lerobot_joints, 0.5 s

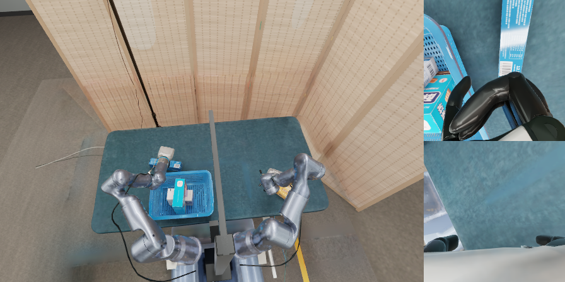R joints 71 -52 3 -124 39 59 -40, 324 -318 121, -12 44 -89, 82 -46 -34, 91, tips -25 76 134, -33 152 135, -35 78 86, -47 79 69, -62 78 62. L joints -69 -67 -9 -95 -1 44 63, 505 236 135, -9 -19 -98, 98 -20 -5, 70, tips 24 86 126, 39 143 134, 37 79 83, 48 81 66, 63 81 57. Camera -137 18 1277, 56 -3 -83, -7 -100 -1
{"right_j1.pos": 70.8, "right_j2.pos": -51.7, "right_j3.pos": 3.3, "right_j4.pos": -124.2, "right_j5.pos": 39.4, "right_j6.pos": 59.1, "right_j7.pos": -40.4, "right_grip.pos": 91, "right_thumb_x.pos": -25.4, "right_thumb_y.pos": 76.5, "right_thumb_z.pos": 133.6, "right_index_x.pos": -32.5, "right_index_y.pos": 152.2, "right_index_z.pos": 135.0, "right_middle_x.pos": -34.5, "right_middle_y.pos": 78.1, "right_middle_z.pos": 85.6, "right_ring_x.pos": -46.5, "right_ring_y.pos": 78.7, "right_ring_z.pos": 69.5, "right_little_x.pos": -61.9, "right_little_y.pos": 78.3, "right_little_z.pos": 62.0, "left_j1.pos": -68.9, "left_j2.pos": -67.0, "left_j3.pos": -9.1, "left_j4.pos": -94.6, "left_j5.pos": -0.6, "left_j6.pos": 44.5, "left_j7.pos": 62.6, "left_grip.pos": 71, "left_thumb_x.pos": 24.4, "left_thumb_y.pos": 85.7, "left_thumb_z.pos": 125.8, "left_index_x.pos": 38.8, "left_index_y.pos": 143.0, "left_index_z.pos": 134.4, "left_middle_x.pos": 37.3, "left_middle_y.pos": 78.8, "left_middle_z.pos": 83.1, "left_ring_x.pos": 47.6, "left_ring_y.pos": 80.8, "left_ring_z.pos": 65.5, "left_little_x.pos": 63.1, "left_little_y.pos": 81.4, "left_little_z.pos": 57.0}

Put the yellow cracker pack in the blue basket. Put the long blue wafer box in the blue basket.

{"right_j1.pos": 59.6, "right_j2.pos": -59.6, "right_j3.pos": -2.3, "right_j4.pos": -125.4, "right_j5.pos": 21.6, "right_j6.pos": 75.1, "right_j7.pos": -28.2, "right_grip.pos": 99, "right_thumb_x.pos": -25.4, "right_thumb_y.pos": 76.8, "right_thumb_z.pos": 133.3, "right_index_x.pos": -32.6, "right_index_y.pos": 151.8, "right_index_z.pos": 135.1, "right_middle_x.pos": -34.5, "right_middle_y.pos": 78.1, "right_middle_z.pos": 85.6, "right_ring_x.pos": -46.5, "right_ring_y.pos": 78.7, "right_ring_z.pos": 69.4, "right_little_x.pos": -61.9, "right_little_y.pos": 78.3, "right_little_z.pos": 62.0, "left_j1.pos": -68.2, "left_j2.pos": -75.8, "left_j3.pos": -8.3, "left_j4.pos": -85.2, "left_j5.pos": 4.6, "left_j6.pos": 46.3, "left_j7.pos": 62.6, "left_grip.pos": 78, "left_thumb_x.pos": 24.3, "left_thumb_y.pos": 86.0, "left_thumb_z.pos": 125.5, "left_index_x.pos": 38.9, "left_index_y.pos": 142.5, "left_index_z.pos": 134.4, "left_middle_x.pos": 37.3, "left_middle_y.pos": 78.8, "left_middle_z.pos": 83.1, "left_ring_x.pos": 47.6, "left_ring_y.pos": 80.8, "left_ring_z.pos": 65.5, "left_little_x.pos": 63.1, "left_little_y.pos": 81.4, "left_little_z.pos": 57.0}
